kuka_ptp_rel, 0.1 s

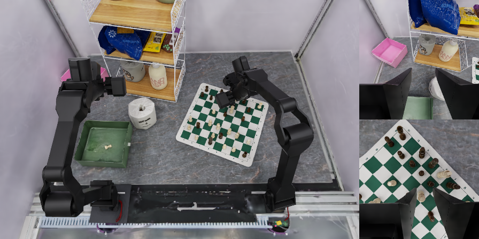R joints 15 111 85 -46 -2 -9, 421 -185 80, 30 12 -95, 41 -91 1, 27. L joints 0 70 74 -44 -1 -1, 353 307 287, 76 2 -64, 3 -100 0, 39. Camera -172 13 946, 49 3 -87, 1 -100 -3

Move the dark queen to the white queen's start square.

R: PTP_REL {A1 -0.93, A2 3.05, A3 4.63, A4 -2.18, A5 -1.72, A6 -5.22}
R: GRIP(27.1)
L: GRIP(40.1)
